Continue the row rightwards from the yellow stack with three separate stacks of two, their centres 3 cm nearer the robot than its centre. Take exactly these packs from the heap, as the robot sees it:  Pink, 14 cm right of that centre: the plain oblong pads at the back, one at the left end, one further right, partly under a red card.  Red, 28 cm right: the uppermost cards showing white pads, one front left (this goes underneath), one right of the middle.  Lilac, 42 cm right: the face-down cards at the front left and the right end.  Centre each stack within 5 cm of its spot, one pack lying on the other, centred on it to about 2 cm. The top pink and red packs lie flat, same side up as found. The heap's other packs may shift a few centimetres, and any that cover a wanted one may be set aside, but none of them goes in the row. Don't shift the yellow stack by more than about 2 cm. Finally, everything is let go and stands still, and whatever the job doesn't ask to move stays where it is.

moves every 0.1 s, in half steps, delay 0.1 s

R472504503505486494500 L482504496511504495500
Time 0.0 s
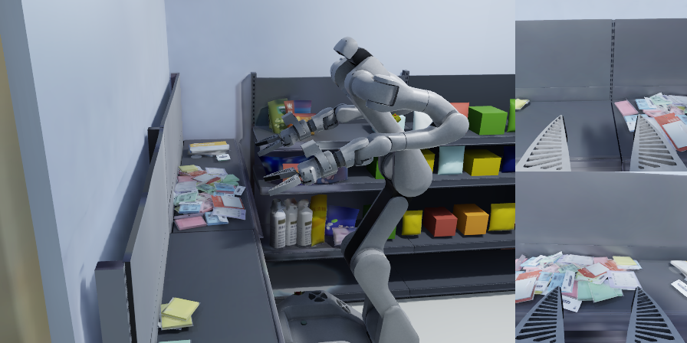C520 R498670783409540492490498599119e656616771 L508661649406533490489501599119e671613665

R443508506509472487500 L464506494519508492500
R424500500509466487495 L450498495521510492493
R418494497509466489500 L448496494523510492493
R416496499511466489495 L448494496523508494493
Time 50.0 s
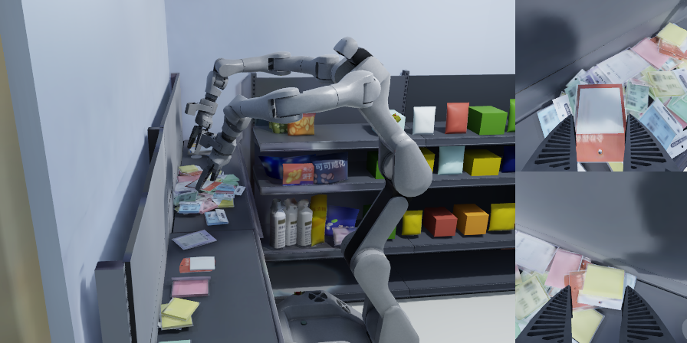C520 R423679807467593482456501590088e527593833 L447687714458588524548499588089e523576632

R497516472498506504500 L511516358496478500500
R490526443495512512500 L509512360498478500500
R490534428495512513500 L507506360498478502500
R495540431495512512500 L509508360498478502500
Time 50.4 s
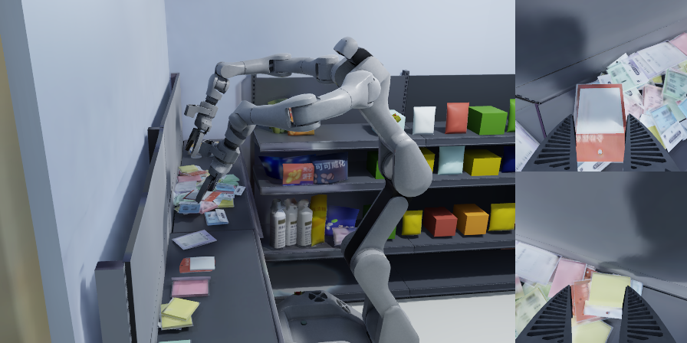C520 R420682798459589483462500592088e529596834 L449688684455588516533500594089e537578614

R494538427495514512500 L509508360498478502500e570512443
R492536427495514513500 L509508360498478502500e570514449
R492534425495512513500 L517518359498478500500
R492534423495512513500 L517514361498478500500
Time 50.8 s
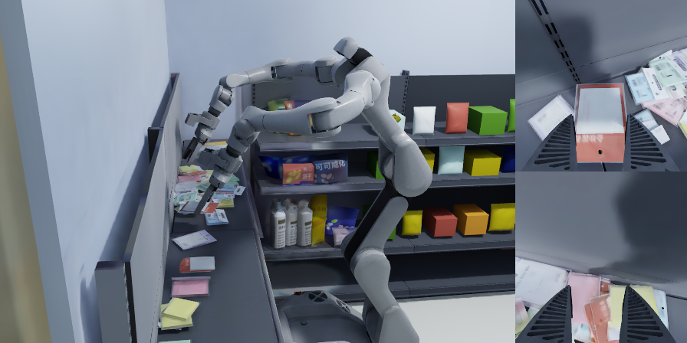C520 R417687786449585484470500596088e531601834 L450688660452587509520501598089e548579605

R497524449495508508500 L511506362498478500500
R507514477 L509506360498478500500
R504504496 L509506358496478502500
R504502498 L511506358496478502500e550506483
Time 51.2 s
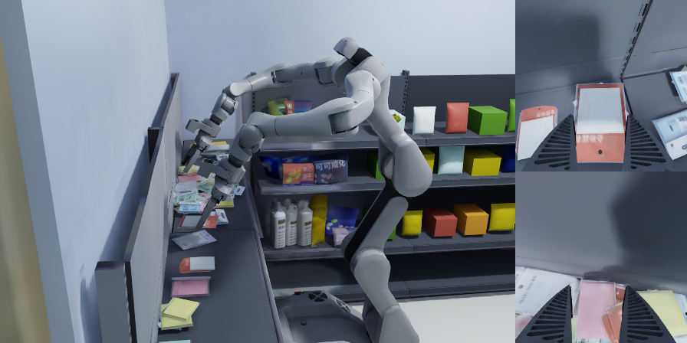C520 R416690778445582485475501597088e531605834 L452690634451587501506502600089e559578599

R504502498 L513514365498476502500e542512486
R502502498 L525538366498476498500
L517544399498486498500
L506540428498494500500
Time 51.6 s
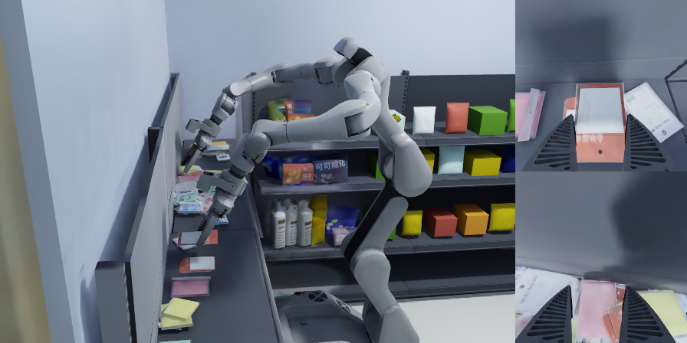C520 R416690778445582485475501597088e531605834 L453692609450586493491503600089e567579597

L507552456
L507560469
L506546485
L503528492
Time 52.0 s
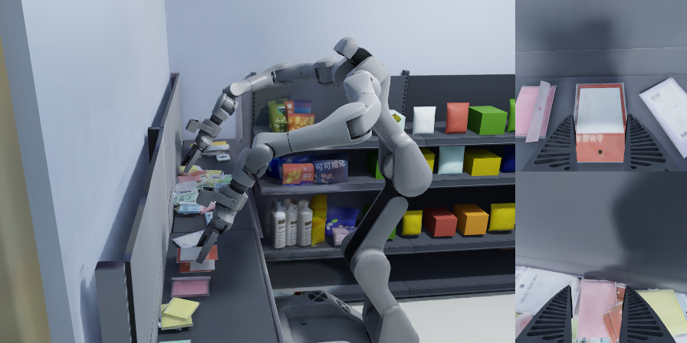C520 R417691778445582485475501597088e531605834 L454701600450586492489503599089e566581597

L500518496
L502518496
L502512496498500500514
L502508496498500500513
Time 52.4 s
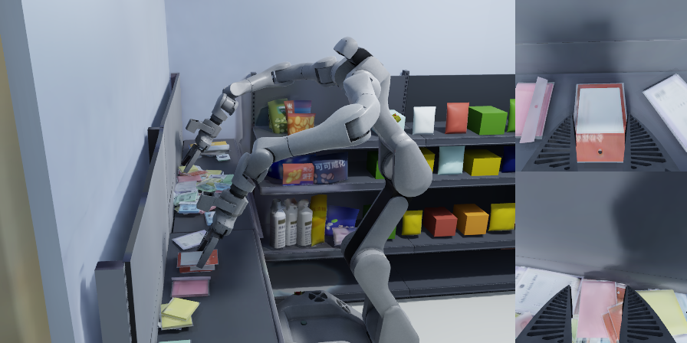C520 R416691778445582485475501597088e531605834 L454704600451587492489503599091e565583597

L502504496498500500509
L502504496
L502504496
L502504498
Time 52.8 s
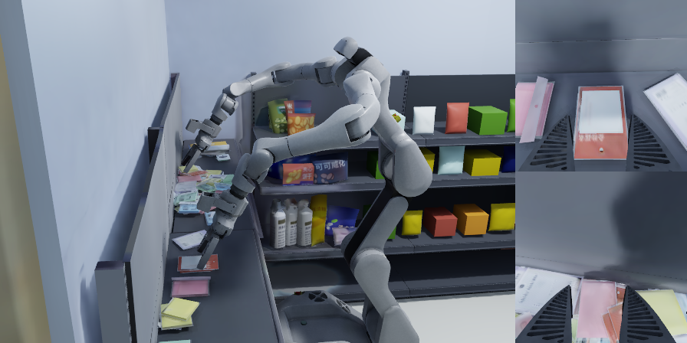C520 R416691778445582485475501597088e531605834 L454704600451587491489504599101e565583597

hold
hold
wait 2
R502524498 L500490500
R502548498 L500480500
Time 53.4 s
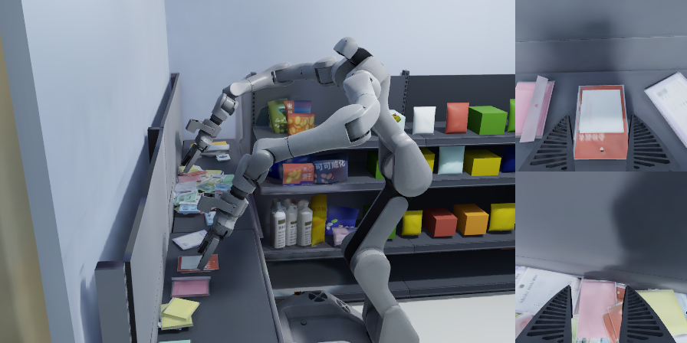C520 R416691778445582485475501597088e531605833 L454705600451587491489504599101e565583597

R504552500 L491454505
R504542500 L485434512
R504530500 L465428528506500503495
R506526499 L451432543510502503495
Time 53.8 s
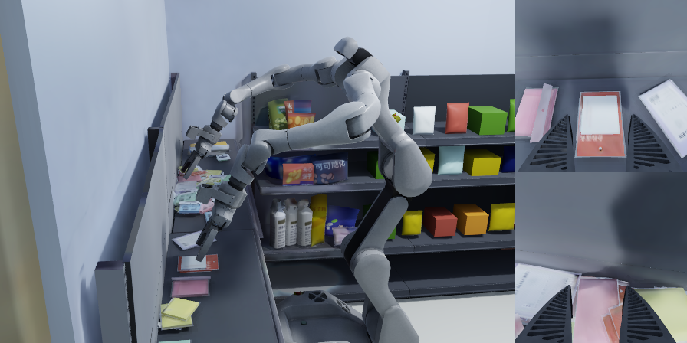C520 R416698778445582485475501597088e531608832 L453696601451587491489504599100e566580597

R504518500 L467458531506502503494
R504516500 L487482511
R502512500 L500496504
R504510500 L500496504
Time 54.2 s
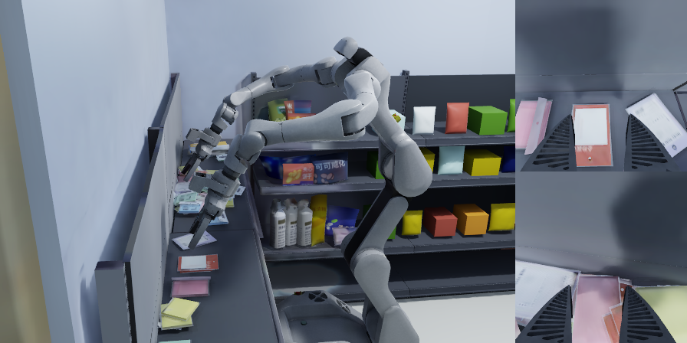C520 R416701778445582485475501597088e532609832 L447690605449586494490501599093e564579598

R504508500502500500495 L500496504
R504506502502500500495 L500496504
R504506500500500498492
R504506498500500498492
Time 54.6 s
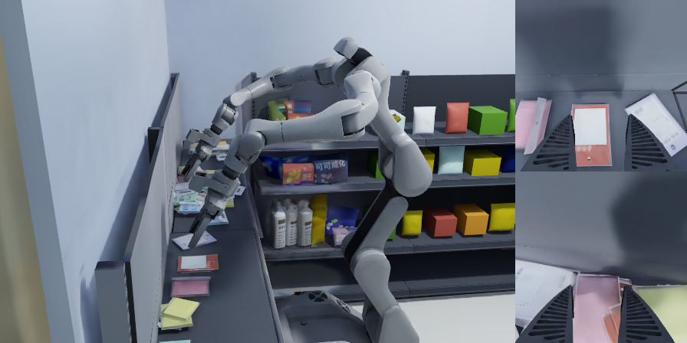C520 R416702778444582485476501597082e531609832 L447689606449586494490501599093e564578598

R504504500500500500492
R504504500500500500492
R500500502500500500492
R500500500500500500492
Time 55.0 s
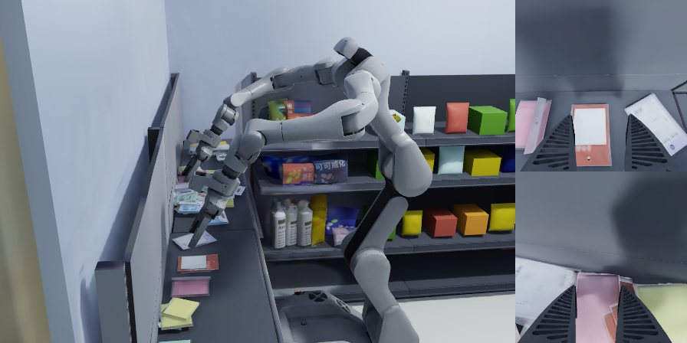C520 R417702778445582485475501597072e532609832 L447689606450586494490501599093e564578598

R500500500500500500495
R500500500500500500495
R500500500500500500506
hold
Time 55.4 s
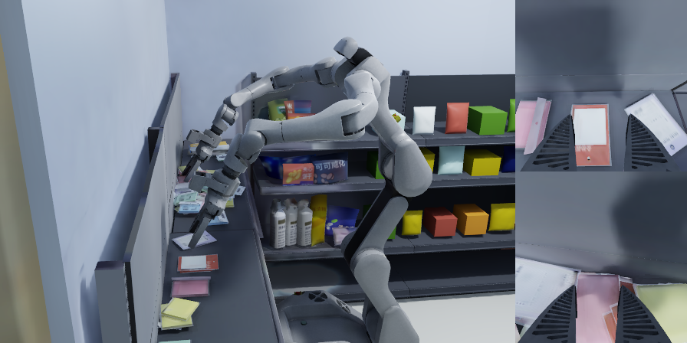C520 R417702778445582485475501597072e532609832 L447689606449586494490500599093e564578598

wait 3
R500496500
R500492500
R500488498
R501482494
R500482482
